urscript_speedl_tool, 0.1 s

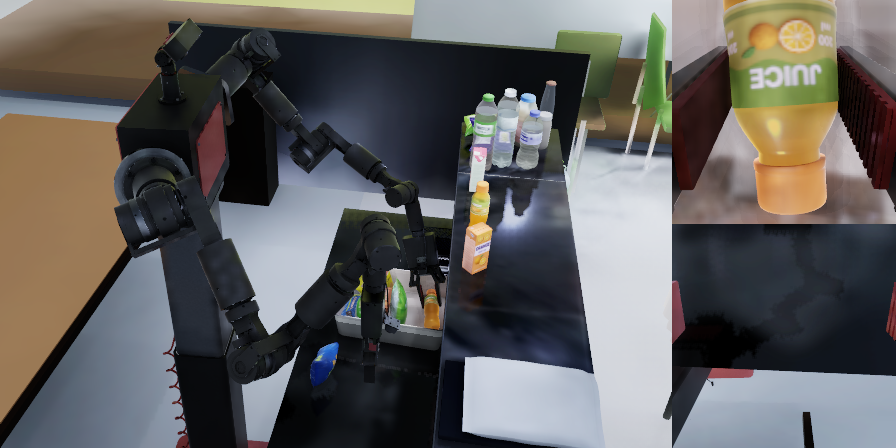R 76 1134 1120, 1 100 1, -14 1 -99, 86. L 295 1474 1726, 21 90 -39, -95 29 15, 43. Camera 1513, 0 56 83, 100 0 0

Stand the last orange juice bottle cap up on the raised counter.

speedl(in_tool([0.000, 0.000, 0.000, 0.00, 0.00, 0.00]), a=5) # right
rq_move(0) # right
speedl(in_tool([0.008, 0.005, -0.031, 0.00, 0.00, 0.00]), a=5) # left
rq_move(155) # left
